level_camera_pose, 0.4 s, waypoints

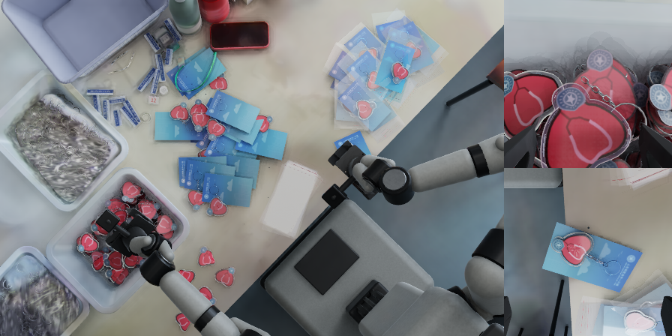R 256 1357 93, 1 100 0, -71 0 70, 89. L -335 1451 -28, -52 73 44, 65 0 76, 63. Camera 1536, 0 100 7, 100 0 0
R564839273501600500429500570089 L416863243448573544565500576063

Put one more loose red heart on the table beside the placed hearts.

R564839273501600500429500570090 L416863243448573544564499577064
